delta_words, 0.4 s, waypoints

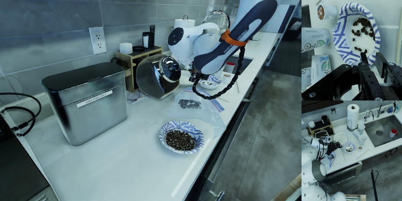R 277 313 727, 55 65 52, -45 76 -48, 20. Camera 402, 1 54 84, 100 -1 0

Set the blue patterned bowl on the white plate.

R right 10 down 38 tipaway 2 tipleft 1 open 1
